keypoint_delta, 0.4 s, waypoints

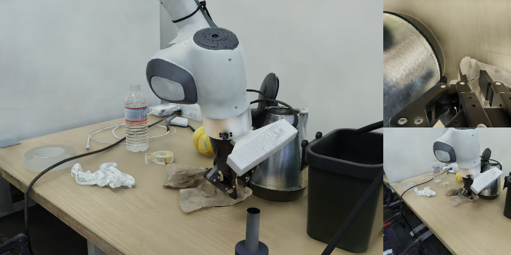R 96 360 745, 18 93 33, -79 33 -51, 22. Camera 384, 0 29 96, 100 0 0

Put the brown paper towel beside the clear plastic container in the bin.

R500502498483507489517493511
